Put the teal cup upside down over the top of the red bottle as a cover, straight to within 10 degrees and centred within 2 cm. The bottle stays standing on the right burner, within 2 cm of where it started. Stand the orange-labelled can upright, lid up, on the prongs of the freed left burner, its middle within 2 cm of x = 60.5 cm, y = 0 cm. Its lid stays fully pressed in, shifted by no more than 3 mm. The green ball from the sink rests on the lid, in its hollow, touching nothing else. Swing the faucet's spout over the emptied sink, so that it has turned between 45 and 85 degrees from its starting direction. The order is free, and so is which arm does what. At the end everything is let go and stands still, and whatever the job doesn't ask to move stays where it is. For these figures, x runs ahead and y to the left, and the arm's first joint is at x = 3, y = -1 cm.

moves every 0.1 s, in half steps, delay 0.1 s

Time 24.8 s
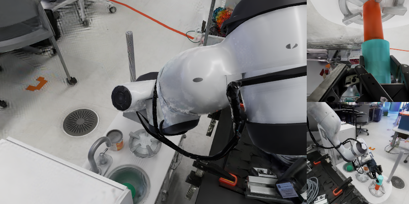C549 R507674413533565568410500544043e541550306

R503504499
R504504500
R504502500
R504502500
R504502502
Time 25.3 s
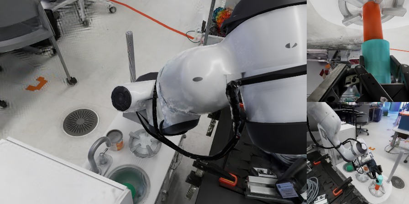C549 R507674413533565568410500544043e541550306

R504502502
R504500502
R504500502
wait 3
R504514502
R502526501
R500538500
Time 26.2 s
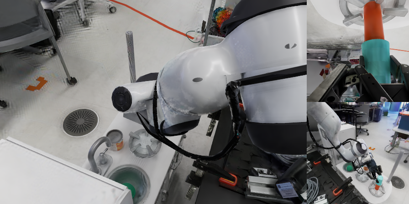C549 R508675413533565568410500544043e541550306

R496546500
R494548504
R491548505
R491536505e503524526
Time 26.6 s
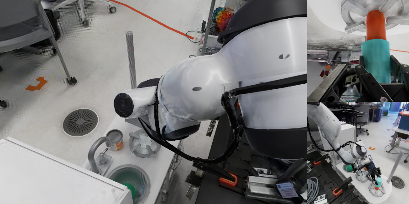C549 R508680413534565568410501544043e542554307

R491522505e501514522
R492510503500500500540
R490502502499500502540
R491500500500500500540
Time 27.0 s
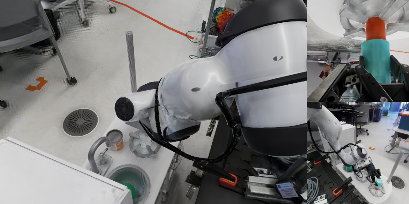C549 R508684413533565569410500543047e542557309

R494502499500500500536
R485480475500500500527
R477460454500500500518
R464450435492500503509e493430477
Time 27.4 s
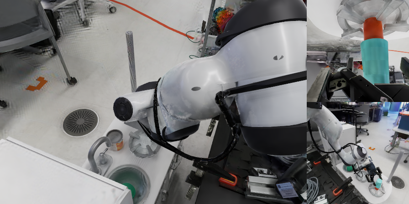C549 R507683413533565569410500543083e542556309

R455442420486502507500e494410480
R471452434484502506500
R471466438473504510500
R468486441464502512500
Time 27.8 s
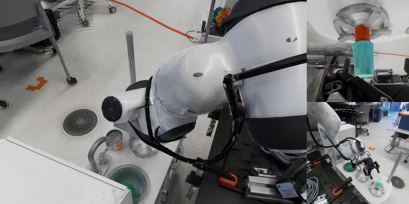C549 R498678404530569566410498543087e541549308

R458500439453500516500
R445506437446498521500
R438506438443498524500
R433506436443498524500
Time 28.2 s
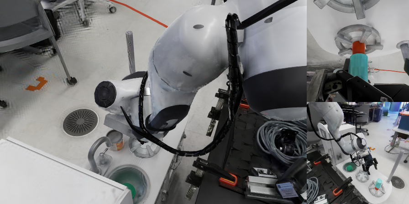C549 R491678396525582552410499544087e541541315

R431506435444498525500
R430508432444496525500
R430512432446496526500
R431516431446496526500
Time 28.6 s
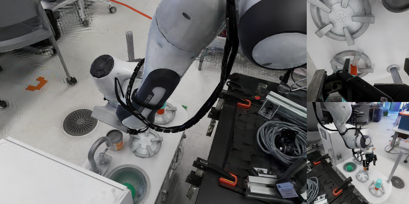C549 R478678386513596524411500545087e543534330

R455516450462496520500
R460518453466496517500
R465520453468496516500
R464524448467496514500
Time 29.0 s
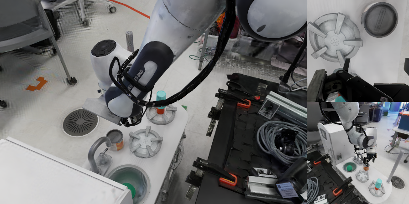C549 R470678382504600508411500545087e546534339

R477526459475496511500
R486536467476496509500
R492544470476496509500
R494548471474498508500
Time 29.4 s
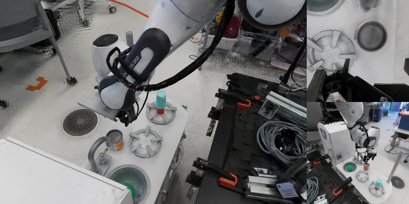C549 R465678378497600496410499545087e548536345

R495548473474498508500
R498544475480498506500
R498544475481496507500
R499546473481496507500
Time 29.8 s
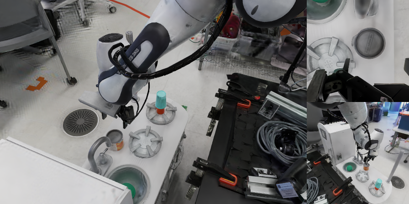C549 R463680377492599486411499545087e551540351

R500546471480496506500
R503544475482496505500
R506540477488496503500
R508534477491498500500
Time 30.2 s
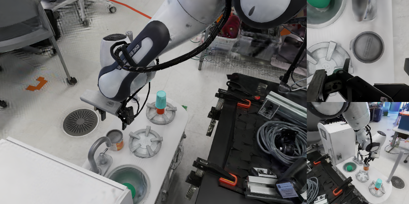C549 R462682377489597480411499545087e552543353

R508532473494498499500
R509528471494496499500
R509528471494496499500
R511526476
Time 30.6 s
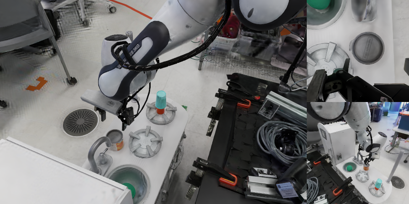C549 R462683376488597478410500545087e552545354

R507520485
R503510495
hold
R499498506
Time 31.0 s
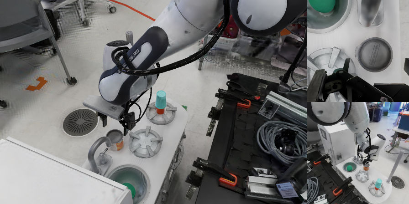C549 R463687373489596475410501543087e552547353

R501496507
R504498506
R504498502
hold
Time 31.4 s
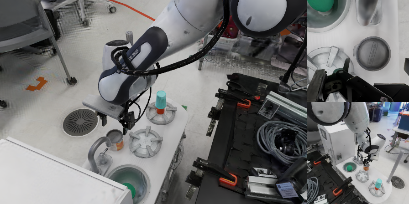C549 R463686374489596476410500543087e552547353

hold
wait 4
R501506498500490500500
R499514497500478500500
R498524495500466500500
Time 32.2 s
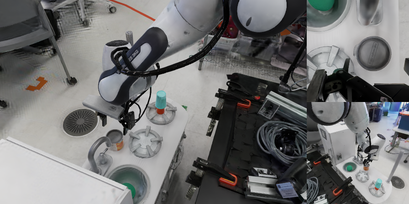C549 R463687373489596476409500541087e552548353

R493536497502456501500
R493550497502458501500
R491562496502462501500
R489572495502470501500
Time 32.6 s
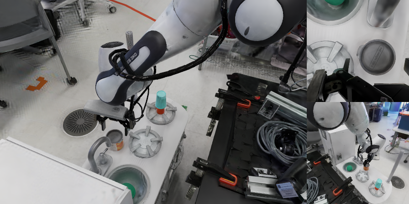C549 R463689372495596474403501523087e552552352

R489578495503474503500
R489562499503484503500
R490544507503490503500
R491526511
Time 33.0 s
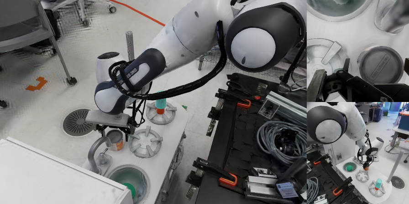C549 R463697369498596474401501512087e552562349

R494514513
R494508513502498501460
R498508510502498501460
R499508506500500500460
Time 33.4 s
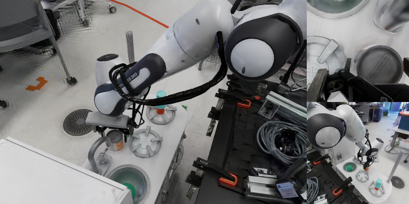C549 R462698370498597474400501510079e553566348

R501508503499502502460
R501506503499502502460
R502506501499502502460
R512478499500502500460
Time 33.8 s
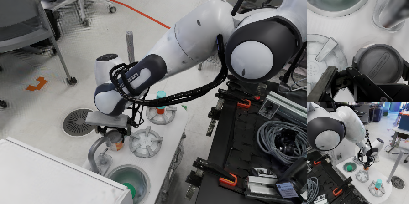C549 R461698371498597474400500509065e553567348

R521452497
R538428498500506500490
R556406497501512498490
R581412496500520496490e496314538
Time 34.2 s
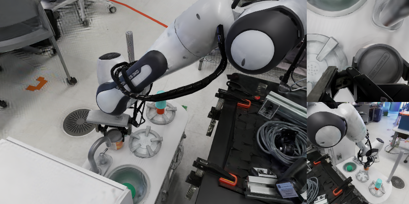C549 R462696371495597475401498511065e553562350

R604426493498528495490e505324533
R623446491496536494490
R630460494499538493490
R611464498502530492490
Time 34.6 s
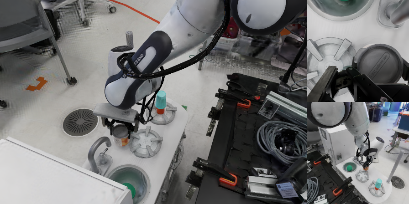C549 R470691371491596474403497522065e553547355

R599464500502528492490
R586462500503526495490
R577462500503524495490
R572464502503522495490
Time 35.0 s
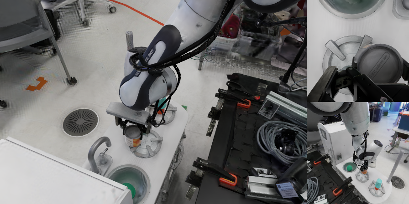C549 R481691371490596475406499533065e555540358

R556464502502518496490
R545470503502514496490
R539476502502512496490
R534482503502512496490
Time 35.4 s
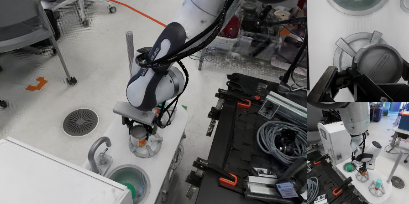C549 R486691371489596475407500538065e556537359

R531486503501512498490
R531488503503512499490
R529492504503512499490
R525490503503512499490
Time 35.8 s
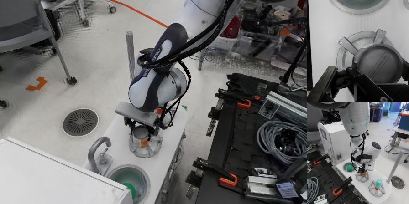C549 R488692371489596475408500539065e557537360

R522488504501510498490
R522488504501510498490
R522488504501510498490
R522488504501508498490
R522488504501508498490
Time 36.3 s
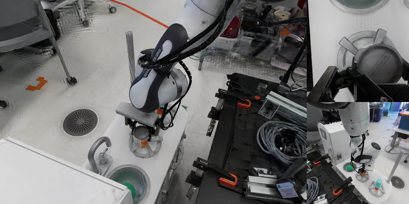C549 R488692371489596476409499540065e557536360

R522488504502506496490
R521488503
R515488500
R509488500
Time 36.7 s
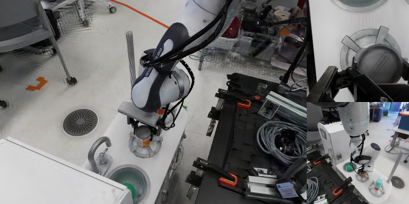C549 R490692371488596476410500543065e557535360

R501490498
R498494499
R496498500
R496502498
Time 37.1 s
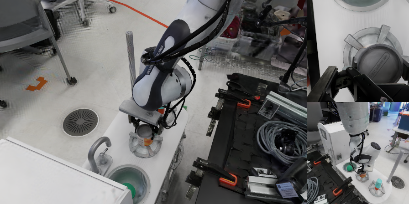C549 R491690372489597476410500544065e557533360

R496504498
R498504499
R497504501
R497502501
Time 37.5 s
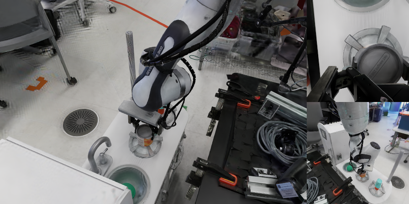C549 R491690371489597477410501543065e557533360

R497502503
R497502503
R497502501
R497502501
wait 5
R498508499
R496512498
R495514497
R495516497
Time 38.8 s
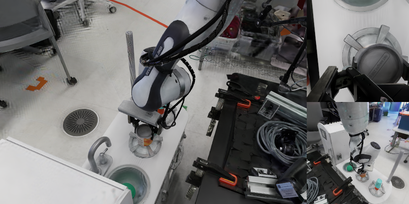C549 R491691372489597477410500543065e557534359

R495514497
R495510497
R496508498500500500522
R496504498500500500522
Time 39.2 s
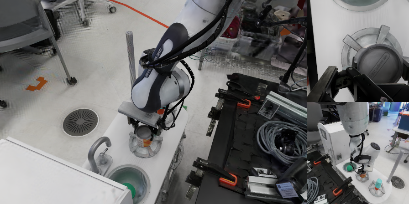C549 R490692371489597477410500543065e556535359

R498504499500500500522
R498504499500500500515
R490504473500500500506
R482502448
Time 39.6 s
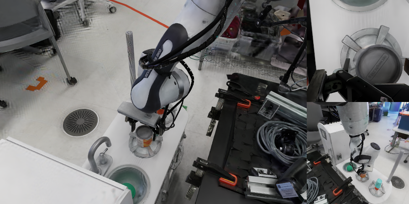C549 R490692371489597477410500543087e556535359

R477502421
R477502408
R484502405504502502495
R494504407506502501495
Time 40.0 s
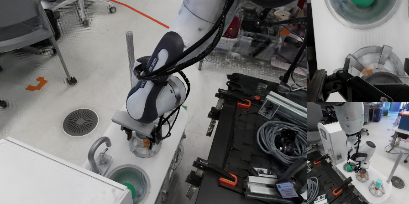C549 R486693361491597476410502543086e553536354

R497506411508502502494
R495506412509502500500
R485506418508502502500
R477506426508500502500
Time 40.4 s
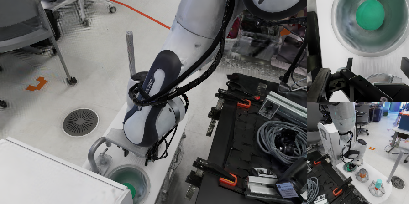C549 R484695345491597478410502543079e549536346

R483504455506500501500
R481506465506502501500
R477508474505502503500
R476510476
